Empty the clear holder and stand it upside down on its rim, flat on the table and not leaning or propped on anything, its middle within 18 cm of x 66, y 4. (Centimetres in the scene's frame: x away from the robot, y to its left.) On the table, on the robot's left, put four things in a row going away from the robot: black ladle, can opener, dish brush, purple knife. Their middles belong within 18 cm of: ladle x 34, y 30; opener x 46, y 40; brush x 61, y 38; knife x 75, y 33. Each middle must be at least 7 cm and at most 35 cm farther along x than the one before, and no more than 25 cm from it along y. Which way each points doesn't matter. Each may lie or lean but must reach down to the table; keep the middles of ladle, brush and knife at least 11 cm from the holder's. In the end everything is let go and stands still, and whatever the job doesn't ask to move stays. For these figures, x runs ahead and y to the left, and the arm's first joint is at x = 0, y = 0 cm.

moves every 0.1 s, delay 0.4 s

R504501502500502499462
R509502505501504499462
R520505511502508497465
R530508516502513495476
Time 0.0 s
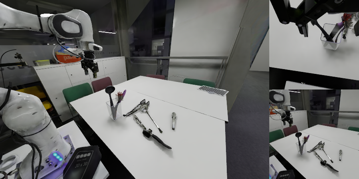C524 R424537396486599505417485553087e354477302

R542511522502518493486
R552514526502522492500
R562517532502526490500
R569519535502529488500
R569521535501529488500
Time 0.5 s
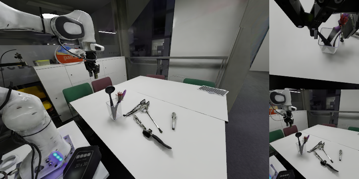C524 R429538399489599509420486559051e355476305

R567523534500527489500
R559527531499523491500
R554530528499520492500
R544536523499515494500
R536541519499511495500
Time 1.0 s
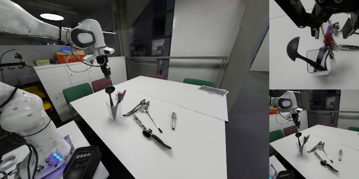C524 R450546410505599515442491581049e361472316

R527543515499506497500
R520543511499504498500
R515538507499502498500
R511533504
R508523502
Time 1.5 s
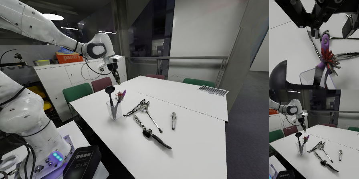C524 R466560419515598513459494591049e371469329

R507516501
R505508500
R504502499
R503500499
R503499498
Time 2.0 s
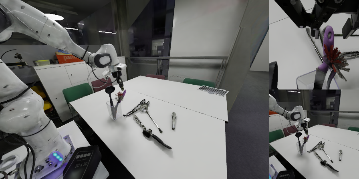C524 R470574422515598512461494592049e379469336

R503499498
R503499498
R502499498
hold
hold
hold
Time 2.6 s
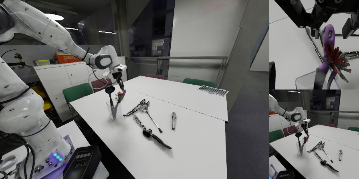C524 R471575422516598512461495592049e380470337

hold
hold
R500502500
R500505501
R502510501501499501500
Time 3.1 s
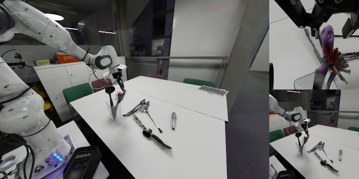C524 R471576422517598512461496592049e380470337

R503514502
R505520503
R506525504
R506526505
R506525505
R506519505
R505514504
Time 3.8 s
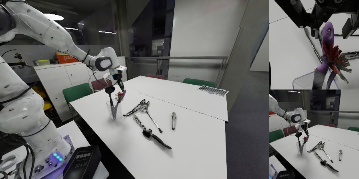C524 R471579422518598512462495592049e381470338

R505509503
R504505503
R504504502
R503503502
R503503502501499501460
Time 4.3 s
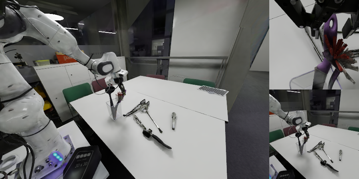C524 R472586423517598512462495592049e384470341

R503503502501499501460
R503503502501499501460
R503502502500499501464
R502501502500499501473
R502501502500499501473
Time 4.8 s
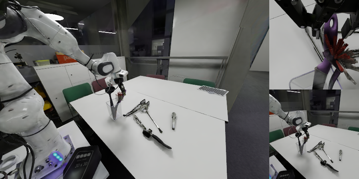C524 R472586423517598513462495592035e385470341

R501501502500499501473
R501501502
hold
hold
hold
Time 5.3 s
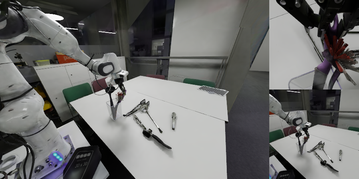C524 R473586423517598513461495592027e385471342

R499498500
R499496500
R502488500
R505481500
R510467500
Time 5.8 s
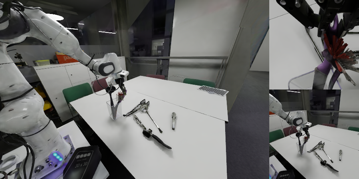C524 R474587423517598513460494592027e386471342

R514455500
R513442500501500499490
R510433499501500497490
R501426497501500495490
R493422495501500493490
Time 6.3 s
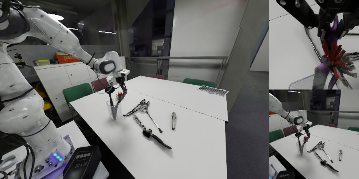C524 R476583424516598513460495592027e386471342

R484422492500500491490
R476422491499501489490
R474431490498502489490
R474439490498503489490
R480455489498503491490
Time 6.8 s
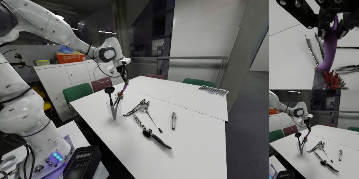C524 R480558426520597516459494591027e380470337

R485467489498503492490
R491480490498503494490
R495488491498503495490
R496493492498503496490
R497494492498504497490
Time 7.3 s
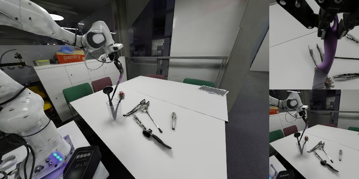C524 R473539426528595516457497590027e371469329

R497494492498504497490
R497494492498504497490
R496494493499503497490
R497495494499502498490
R498498494
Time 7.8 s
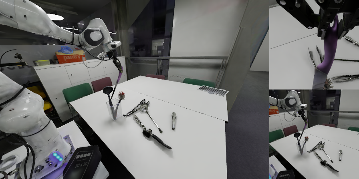C524 R472537425530594516458498591027e369469328

R499501495
R500503497
R501503499
R501502501
R501500502
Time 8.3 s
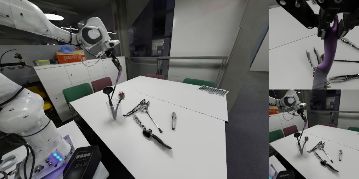C524 R471535424533593514460500592027e367470327

R501499502
R501499502
R501499502
R501499502
R501499502
R501499502
R501499502
R501500502
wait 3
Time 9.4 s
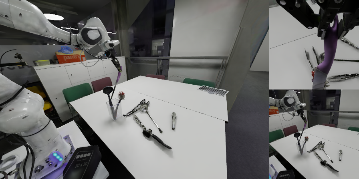C524 R471535423533594513460501592027e367470327

R504498504
R507495507
R514492517499498501490
R520490526499496501490
R526493542496490503490
R529497553494485506490
R529504568492477509490
R529510580490471511490
R522520589489464513490
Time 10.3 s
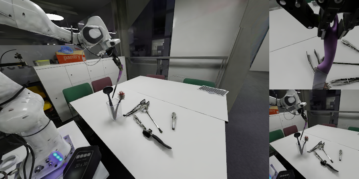C524 R474533427534593515459500591027e370470330

R517527594487459514490
R506535591485456512490
R498540588484455509490
R485545579484455505490
R478547570483454500490
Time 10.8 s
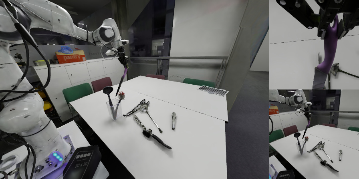C524 R482534448523596513432506573027e388473348

R467551558481454494490
R458553550481454491490
R451555544481454488490
R449555540481454487490
R449556539482454486490
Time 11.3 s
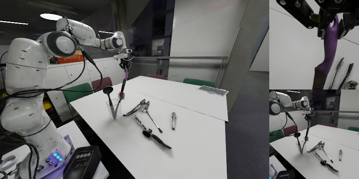C524 R476553479513599501402513517027e405489373

R449559537482454486490
R449561535482454485490
R449562535482454485490
R449562534482454485490
R449561535482454486490
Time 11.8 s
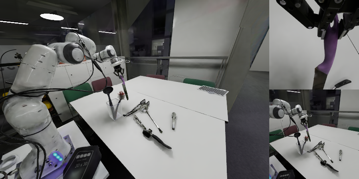C524 R458572494531595492411525463027e401497386

R449560535481454485490
R449560536481454485490
R451560535482456485490
R454561535483458486490
R463560532485463487490
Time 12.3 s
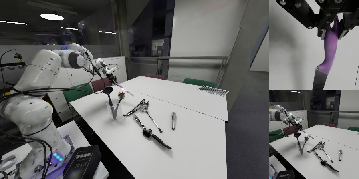C524 R436596508552585497453525415027e392506396

R470559531487468488490
R480555527490475490490
R486552524493480492490
R494544518495487494490
R499538514497492495490
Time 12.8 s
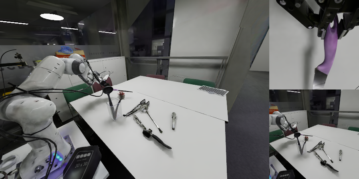C524 R416619520563576512507509401027e384518404

R502527512499496496490
R503519511500497497490
R502512510500497497490
R502507508500498497490
R501504507500498497490
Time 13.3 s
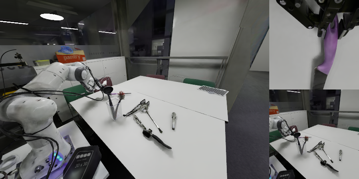C524 R410637524565574518526501403027e381531409

R501503506500498498490
R501502505499498498490
R501502505499498498490
R501503504499498498525
R500503504500499498525
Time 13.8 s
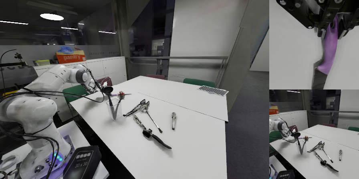C524 R411641525565573519527501404027e381535410

R499502502500499499525
R499502501500500499517
R500501500500500500507
hold
hold
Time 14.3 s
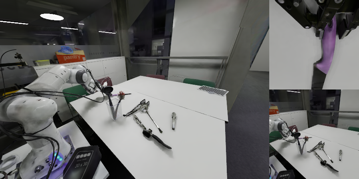C524 R411641526566572519528500404039e380536410

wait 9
R499501498
R498501498
R498501499
R499500499
R499500499
hold
hold
hold
R498496499
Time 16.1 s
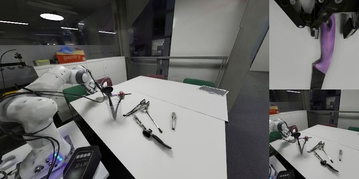C524 R411642527567572520528500404051e379537411

R497492499
R496482495501501501500
R496473491501503501500
R498459481502507503523
R501450471504511505523
R508440456506517507520
R513435444507521508510
R520432431508526510500
R524433422509529512500
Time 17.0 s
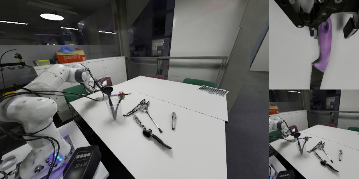C524 R409636526565574520526503404059e380531409

R526434416510531513500
R527435413511532514500
R526436414512532514500
R525437415513532514500
R524438417513532514500
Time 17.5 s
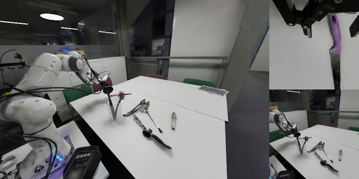C524 R416613509557582509494515401074e385506396

R523438418513532513500
R522438420513532513500
R521439421513532513500
R522439423514532513500
R523440423513532513500
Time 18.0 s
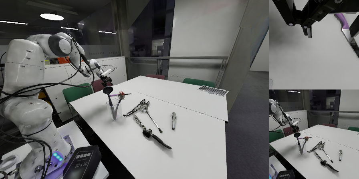C524 R428590483541591501452523415074e387484374

R524445422514532512500
R524449421514532511500
R524459418515533509500
R524466416516535508500
R524480419517536505500
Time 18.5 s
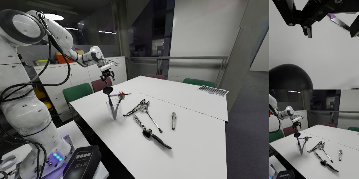C524 R438568459523597505419522446074e381472348

R523490423519536503500
R521506436518532501500
R519518446516528500500
R517531464512522500500
R515538477510517500500
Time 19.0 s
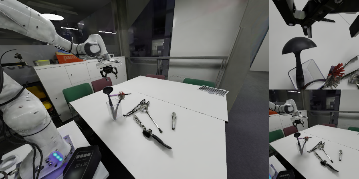C524 R450556434518597515403520485074e372469329

R513543493506511500500
R513545503504507500500
R512541509502505500500
R513537512501503501500
R511528511
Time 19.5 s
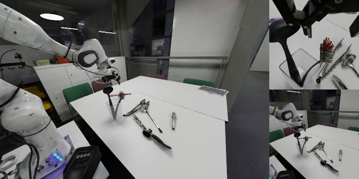C524 R458566417524593526404520518074e366470320

R509520510
R507510508
R505503506
R504499506
R504497506
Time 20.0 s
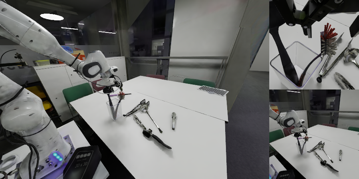C524 R461579419525593527404519521074e371469326

R504497505
R504497505
R503498505
R502500504
R501501503
hold
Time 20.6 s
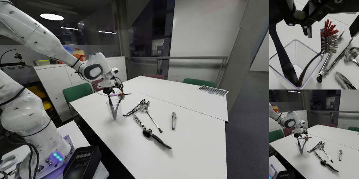C524 R462581419525593527404519521074e373469328

hold
hold
hold
hold
hold
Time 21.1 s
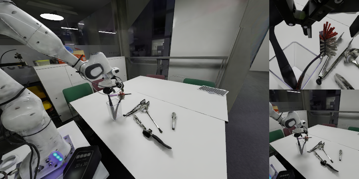C524 R463581421525593527404519522074e375469329

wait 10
R500501500
R500504501
R502509502
R503514504500501500500
R505521506
R507526508
R509530511
R510531512
R510528512
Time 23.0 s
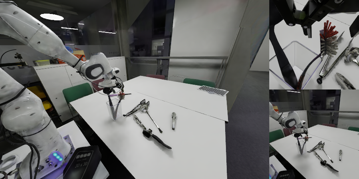C524 R463582420524593526404518522074e375469330

R510524511
R509518510
R508514508
R507510506
R506507505
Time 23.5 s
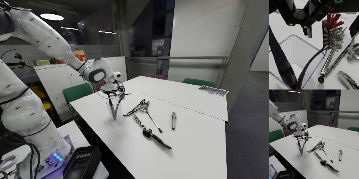C524 R464590422524594526404518523074e380469336

R505505505
R505504504
R505504504501500498460
R504504503501500499460
R503504502500499499460
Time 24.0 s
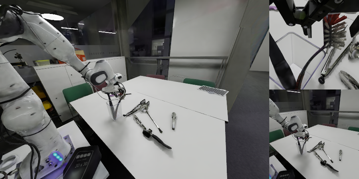C524 R465594423524594525404518523074e383470339

R502502501500499500460
R501500501500499500460
R500499500500500500460
R500499499500500500460
R500499499500500500460
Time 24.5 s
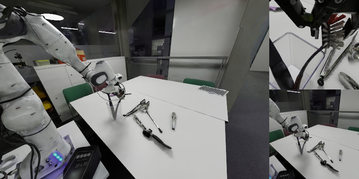C524 R466595424525593526405519524045e384470341

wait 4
R500497500
R501495501
R504487504
R506479506
R509465509
R512454511
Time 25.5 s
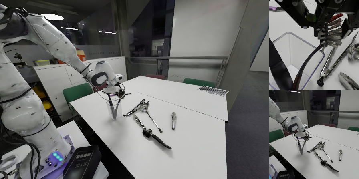C524 R466595425525593527405519523040e385470341

R513440511
R513431509
R510426505
R508425501
R504432497
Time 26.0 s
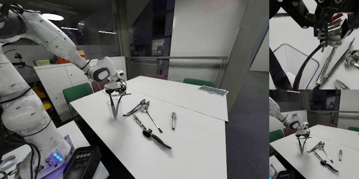C524 R471584430525593528404518523040e383470339

R502440494497501499490
R501456491497501499490
R500469491496502499490
R501483490496502499490
R501492491496502499490
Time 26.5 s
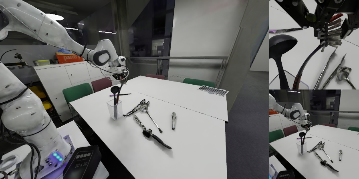C524 R474560434524593530404517523040e379469333

R501498491497502499490
R501499491497503499490
R501499491497503499490
R500499492497502500490
R499498495
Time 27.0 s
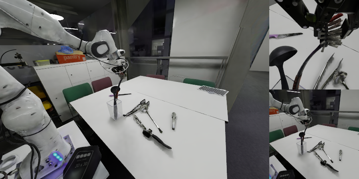C524 R474550434524593530404518522040e376469331

R498498498
R498498500
hold
hold
hold
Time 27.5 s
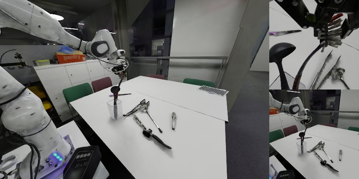C524 R474550431524593527404519523040e376469330

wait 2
R500495500
R499489500
R494484503499499500490
R489481506499498500490
R478483513498496500490
R469487518497494500490
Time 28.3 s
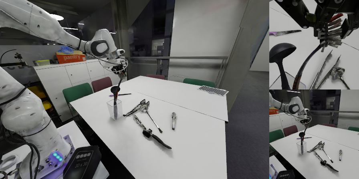C524 R474549431524593526404519523040e376469330

R456496526495491501490
R446504531494489501490
R437515537493487501490
R432523540493486501490
R430531542492485501490
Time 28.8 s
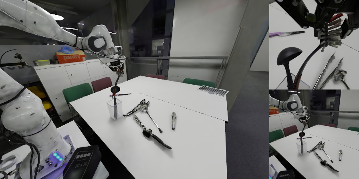C524 R467544435523594524404519518040e374469329

R431537543491485501490
R435543544490482500490
R440545546489480498490
R447548550487476495490
R453551554486473492490
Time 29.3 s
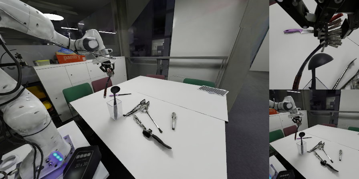C524 R442548448519596519402519499040e373469332

R459557558484469489490
R464561560482466487490
R467565562481463485490
R469568564480461484490
R470570565479459484490
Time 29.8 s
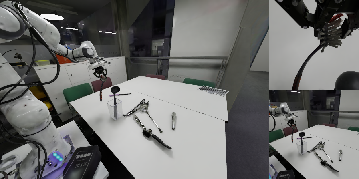C524 R419564463522597509409524467040e376471345

R469571565478459484490
R469571565478458483490
R468571565478458483490
R468572563479460483490
R470572560479462483490
